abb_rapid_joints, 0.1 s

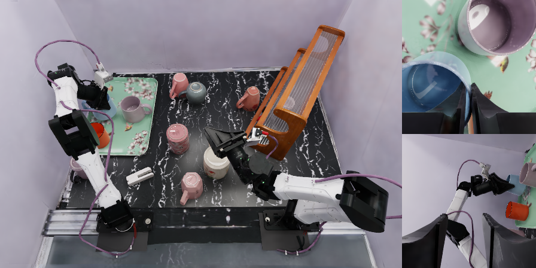R joints 64 67 24 55 35 78, 223 -6 278, 87 46 17, 20 -1 -98, 45. L joints 24 132 125 -73 38 63, 459 425 110, 38 -52 -77, -70 -70 13, 7. Camera -179 20 953, 50 1 -86, 0 -100 -1
T_ROB_R: MoveAbsJ [64.1,66.6,24.0,54.6,35.2,78.1], vmax, fine, tool0;
T_ROB_R: g_MoveTo 45.0;
T_ROB_L: MoveAbsJ [24.4,132.0,124.7,-73.4,38.3,63.5], vmax, fine, tool0;
T_ROB_L: g_MoveTo 6.7;

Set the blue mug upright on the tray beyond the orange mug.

T_ROB_R: g_MoveTo 44.8;
T_ROB_L: MoveAbsJ [24.7,131.5,120.3,-69.1,39.3,63.0], vmax, fine, tool0;
T_ROB_L: g_MoveTo 0.0;
